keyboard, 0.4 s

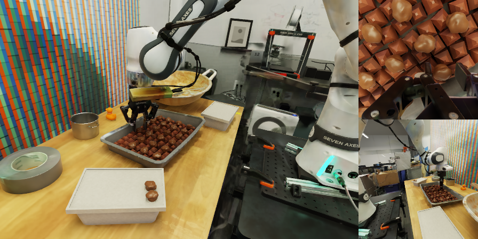R -114 371 676, 0 100 0, -87 0 -49, 34. Camera 414, 4 43 90, 100 -9 0

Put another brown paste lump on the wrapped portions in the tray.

> d1 r32 s4 q3
